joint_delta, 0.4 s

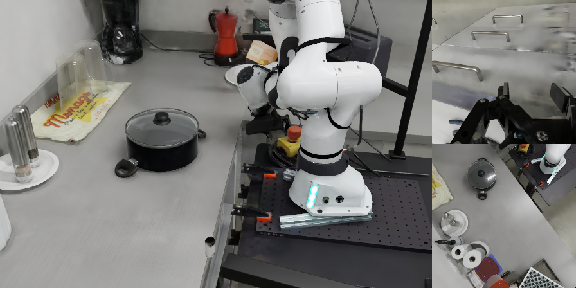R joints -72 43 1 -123 -91 152 110, 122 -501 -38, -37 -34 -86, 93 -14 -34, 58. Camera 91 1143 947, 14 -84 -53, -99 -16 0

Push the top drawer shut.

R455392548405653506325501
